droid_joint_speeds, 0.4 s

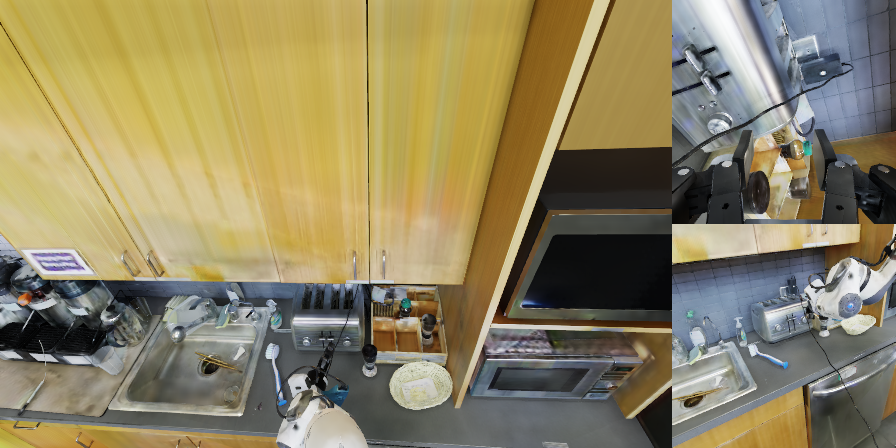R joints 4 5 24 -138 -126 124 75, 614 171 237, 95 -25 -18, 9 -33 94, 46. Camera -2 37 1286, 79 9 -61, 6 -100 -7

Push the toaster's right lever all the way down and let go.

[0.06, 0.42, -0.02, 0.45, 0.09, -0.08, -0.54, 0.48]
